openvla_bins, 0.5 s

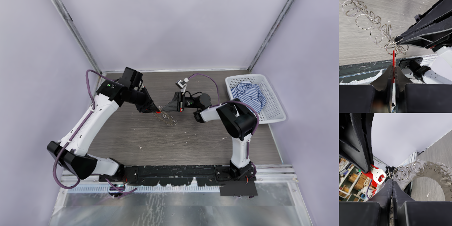R -23 -24 750, -98 -4 -21, -21 -9 97, 2. L -63 -17 700, 48 14 87, 77 -55 -34, 3. Camera 856, -3 -49 -87

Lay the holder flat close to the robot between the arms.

128 128 128 128 128 128 0 128 128 128 128 128 128 0
